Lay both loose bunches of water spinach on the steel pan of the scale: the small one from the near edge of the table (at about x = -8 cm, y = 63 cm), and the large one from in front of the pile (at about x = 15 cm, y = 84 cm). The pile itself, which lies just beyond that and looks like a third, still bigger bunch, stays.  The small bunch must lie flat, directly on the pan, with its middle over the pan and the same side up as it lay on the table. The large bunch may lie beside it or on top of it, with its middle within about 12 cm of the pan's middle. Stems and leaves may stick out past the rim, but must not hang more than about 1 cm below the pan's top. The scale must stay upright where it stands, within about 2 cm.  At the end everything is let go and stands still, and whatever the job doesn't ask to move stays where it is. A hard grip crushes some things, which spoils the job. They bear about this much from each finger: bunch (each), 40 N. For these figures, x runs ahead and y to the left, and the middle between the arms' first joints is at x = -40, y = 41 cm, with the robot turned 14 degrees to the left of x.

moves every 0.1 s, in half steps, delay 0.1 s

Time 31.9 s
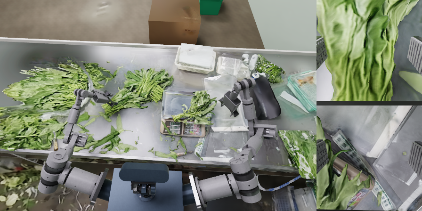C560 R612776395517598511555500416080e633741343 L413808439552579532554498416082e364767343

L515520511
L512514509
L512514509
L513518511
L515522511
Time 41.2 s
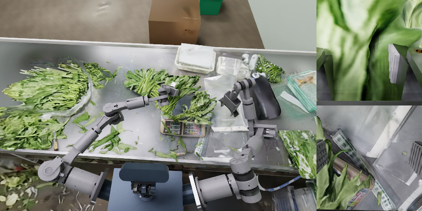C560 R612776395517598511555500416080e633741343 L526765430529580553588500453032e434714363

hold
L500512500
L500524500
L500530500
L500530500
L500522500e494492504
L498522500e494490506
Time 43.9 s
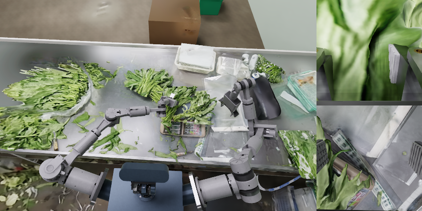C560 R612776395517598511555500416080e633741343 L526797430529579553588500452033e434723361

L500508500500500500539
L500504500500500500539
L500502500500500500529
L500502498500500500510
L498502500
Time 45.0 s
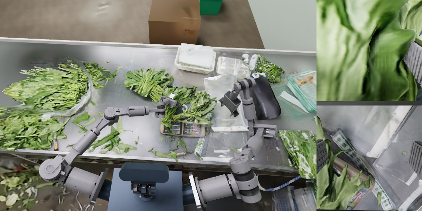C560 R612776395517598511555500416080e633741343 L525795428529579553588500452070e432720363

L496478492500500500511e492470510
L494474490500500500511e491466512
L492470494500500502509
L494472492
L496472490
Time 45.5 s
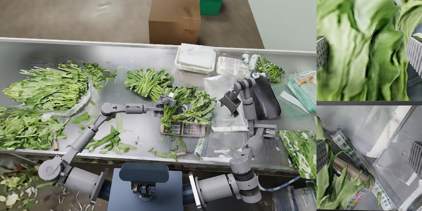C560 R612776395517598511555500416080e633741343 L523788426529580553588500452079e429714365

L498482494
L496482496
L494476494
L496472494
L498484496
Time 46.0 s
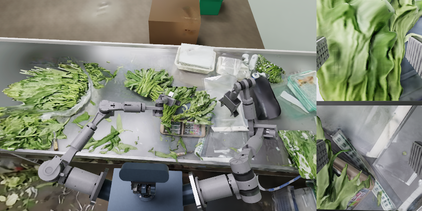C560 R612776395517598511555500416080e633741343 L522782424529580553588500452079e428711367

L500496500e496488502
hold
hold
hold
hold
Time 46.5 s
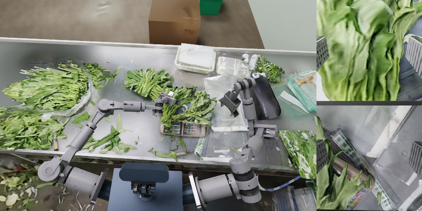C560 R612776395517598511555500416080e633741343 L522782424529580553588500453079e425708368

L482482493e479494511
L445438483e437480527
L417396482e408472537
L429404489e423476526
L470452497e465490512
L492490500
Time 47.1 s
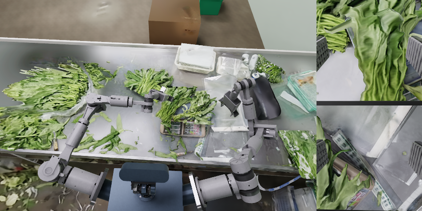C560 R612776395517598511555500416080e633741343 L508763421529579554588500453079e413704373

hold
hold
hold
hold
hold
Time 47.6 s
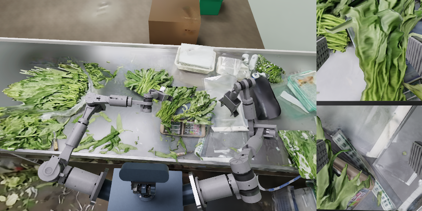C560 R612776395517598511555500416080e633741343 L508764420529579553588500453079e412704373

hold
hold
hold
hold
hold
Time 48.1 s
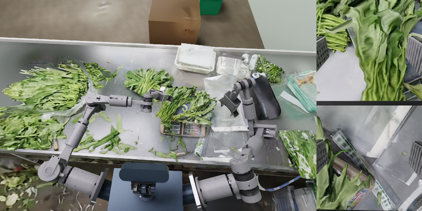C560 R612776395517598511555500416080e633741343 L508764420529579553588500453079e412704373

hold
hold
hold
hold
hold
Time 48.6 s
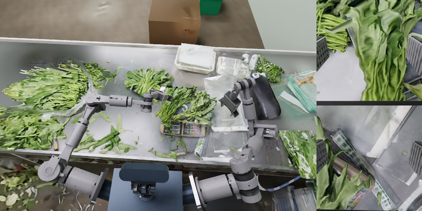C560 R612776395517598511555500416080e633741343 L508764420529579553588500453079e412704373

done
